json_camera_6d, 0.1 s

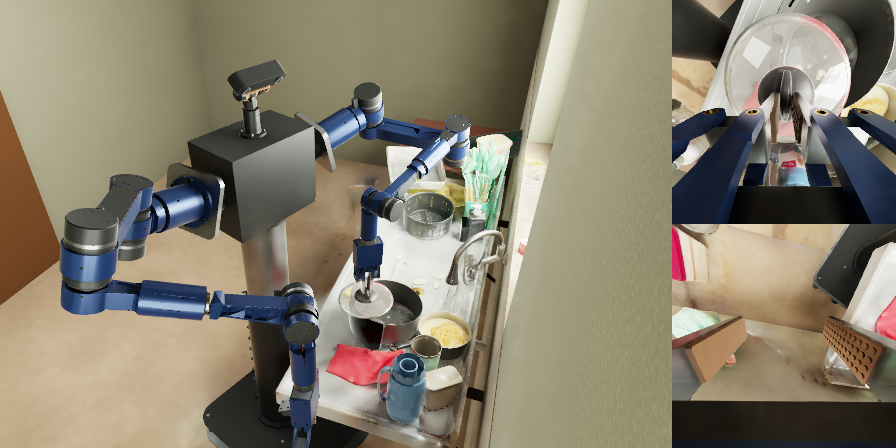R -60 454 1072, 0 82 57, 16 -56 81, 73. L 94 198 1579, 0 82 57, 96 -15 22, 12. Base. Camera 1397, 0 -83 -56
{"right": {"position": [-0.060, 0.454, 1.072], "rotation": [-0.987, -0.090, 0.131, 0.159, -0.559, 0.814], "gripper": 0.073}, "left": {"position": [0.094, 0.198, 1.579], "rotation": [-0.271, -0.551, 0.789, 0.963, -0.154, 0.223], "gripper": 0.012}, "base": [0.000, 0.000, 0.000]}

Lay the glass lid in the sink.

{"right": {"position": [-0.060, 0.454, 1.072], "rotation": [-0.987, -0.091, 0.131, 0.160, -0.559, 0.814], "gripper": 0.075}, "left": {"position": [0.126, 0.166, 1.624], "rotation": [-0.268, -0.551, 0.791, 0.963, -0.151, 0.221], "gripper": 0.002}, "base": [0.000, 0.000, 0.000]}
